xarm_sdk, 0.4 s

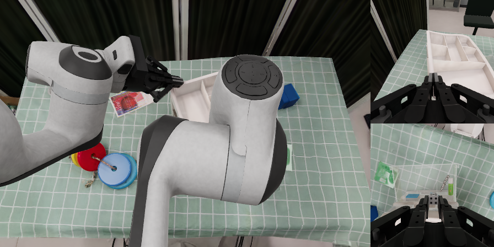R 348 -111 268, 3 -6 -100, -37 93 -6, 15. L 520 23 263, 29 -78 -56, -94 -35 0, 1. Camera 168 -31 847, 38 3 -93, 9 -100 1
right.set_servo_cartesian([348.4, -110.9, 268.3, -176.3, 0.6, -158.0])
right.set_gripper_position(147)
left.set_servo_cartesian([520.1, 23.2, 263.3, -179.9, -55.8, -69.7])
left.set_gripper_position(13)

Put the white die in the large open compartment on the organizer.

right.set_servo_cartesian([422.5, -62.8, 259.0, -174.0, -0.3, -155.0])
right.set_gripper_position(0)
left.set_servo_cartesian([518.1, 23.8, 256.4, -180.2, -55.1, -69.4])
left.set_gripper_position(0)
